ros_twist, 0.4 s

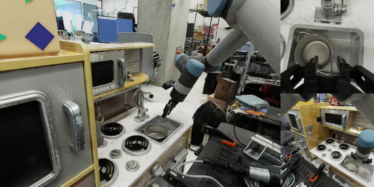R 606 -258 154, 37 7 -93, 13 -99 -3, 40. Camera 229 398 548, 61 -71 -36, -75 -66 4

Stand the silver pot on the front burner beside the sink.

twist: {linear: {x: 0.044, y: -0.020, z: -0.139}, angular: {x: 0.23, y: 0.05, z: 0.15}}
gripper: {position: 0.040}
